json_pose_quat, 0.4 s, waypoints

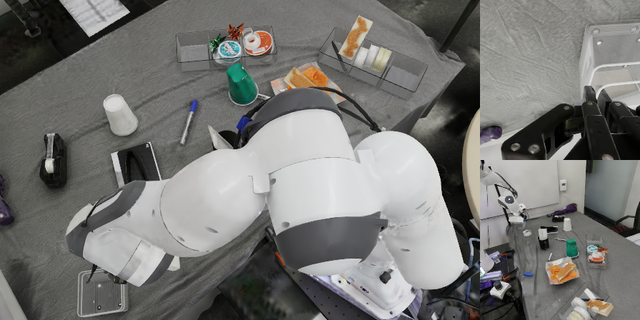R 370 487 100, 21 54 -81, -85 52 13, 5. Camera 14 371 1055, 35 -29 -89, -65 -76 -1
{"arm": {"position": [0.370, 0.487, 0.100], "rotation": [0.233, -0.448, 0.840, 0.200], "gripper": 0.005}}

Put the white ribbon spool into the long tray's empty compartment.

{"arm": {"position": [0.370, 0.489, 0.101], "rotation": [0.233, -0.449, 0.839, 0.200], "gripper": 0.063}}
